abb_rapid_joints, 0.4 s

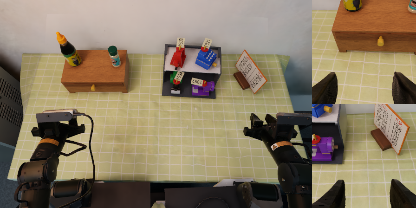R joints -7 31 -27 2 33 -2, 218 -300 240, 82 -3 -57, -4 -100 -1, 41. L joints 4 32 -28 -2 34 2, 215 317 246, 83 11 -55, 9 -99 -6, 49. Camera -13 19 861, 40 2 -91, 2 -100 -1
T_ROB_R: MoveAbsJ [-6.6,31.0,-27.2,1.8,33.0,-2.0], vmax, fine, tool0;
T_ROB_R: g_MoveTo 40.9;
T_ROB_L: MoveAbsJ [3.9,31.5,-28.2,-1.9,33.6,2.2], vmax, fine, tool0;
T_ROB_L: g_MoveTo 48.9;

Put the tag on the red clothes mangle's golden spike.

Stop;
